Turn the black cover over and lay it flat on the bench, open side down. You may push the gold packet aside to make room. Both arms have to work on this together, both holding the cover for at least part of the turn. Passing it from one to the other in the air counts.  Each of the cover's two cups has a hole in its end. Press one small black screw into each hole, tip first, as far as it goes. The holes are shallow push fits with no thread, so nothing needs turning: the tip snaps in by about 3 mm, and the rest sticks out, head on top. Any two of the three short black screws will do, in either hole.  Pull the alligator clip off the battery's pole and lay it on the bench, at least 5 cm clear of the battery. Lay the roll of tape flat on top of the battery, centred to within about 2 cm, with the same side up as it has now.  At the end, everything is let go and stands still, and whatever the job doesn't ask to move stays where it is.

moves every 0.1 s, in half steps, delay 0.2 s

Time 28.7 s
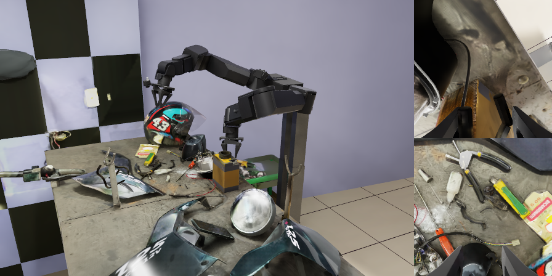C521 R446626685479596482433500574031e492573763 L528679655496597475598499481039e556590607

L500490500
L500480500
L501458502
L499436498
L487418494498496508490
L486416497503492508490
L463420479508472512490
L435418461512452519490
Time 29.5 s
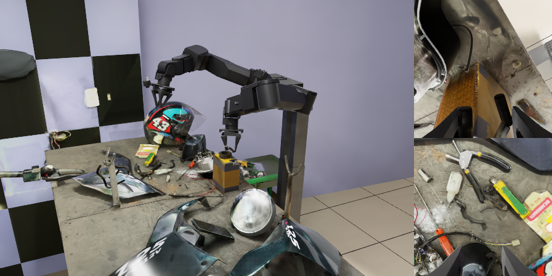C521 R446626685479596482433500574031e492573763 L528669655497597475599499484039e559584608

L406436434513436525490
L401458426515432524490
L406490415516430518490
L406508408515430516490
L415534400516428514490
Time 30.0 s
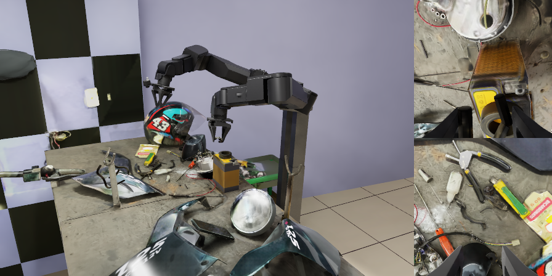C521 R446626685479596482433500574031e492573763 L510653643491598484595513529039e569578605

L420548392513428513490
L429560389513430513490
L432568387515430512490e479570485
L443574389515428512490e479576485
L445574395517428515490
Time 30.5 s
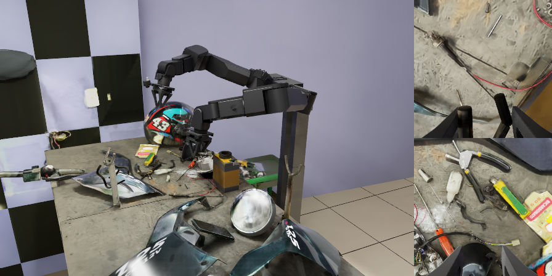C521 R446626685479596482433500574031e492573763 L489662619484598489557518580039e567587602

L453568404514432515490
L453566411512432516490
L456564435512438516490
L455560460512446516490
L462554481510460512490
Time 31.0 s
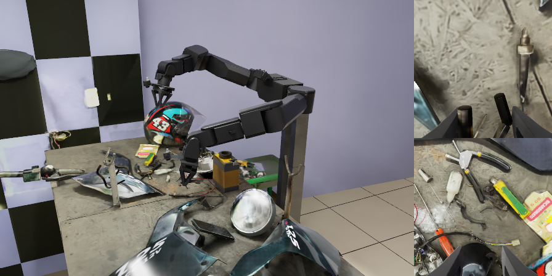C521 R446626685479596482433500574031e492573763 L479678594478597490500510599039e563602600

L473554491508472509490
L482546505505486504490
L487540513
L484530520
L485526521
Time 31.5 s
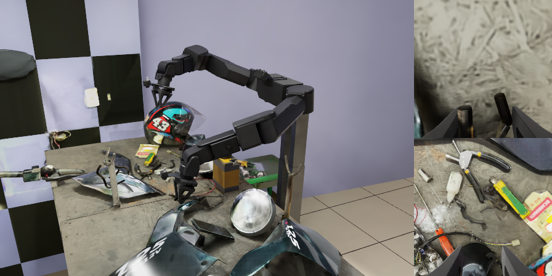C521 R446626685479596482433500574031e492573763 L474692584472595488465501594039e557613602

L488520522
L488512522
L486506523
L486504523
L486504523
